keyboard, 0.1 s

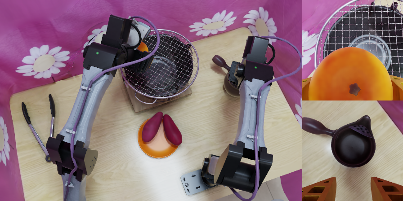R 302 894 430, 21 89 40, 94 -7 -35, 35. L -47 829 480, 31 81 50, 85 0 -52, 72. Camera 1078, 0 93 36, 100 0 0

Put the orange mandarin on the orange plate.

L> x41
